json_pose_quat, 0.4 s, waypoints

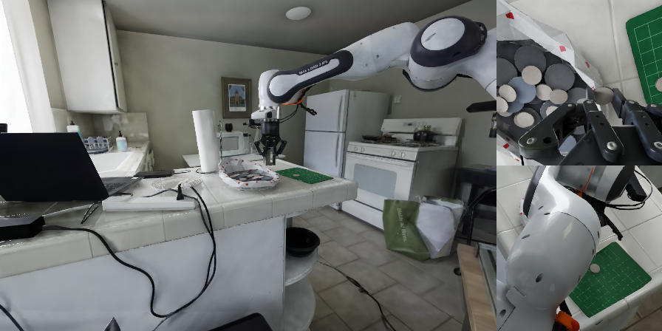R 725 11 68, -1 1 -100, -65 -76 0, 29. Camera 230 694 237, 65 -73 -21, -75 -67 -2
{"arm": {"position": [0.725, 0.011, 0.068], "rotation": [0.003, -0.939, 0.344, 0.007], "gripper": 0.029}}

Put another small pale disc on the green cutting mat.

{"arm": {"position": [0.713, -0.060, 0.063], "rotation": [-0.002, -0.932, 0.363, -0.001], "gripper": 0.019}}
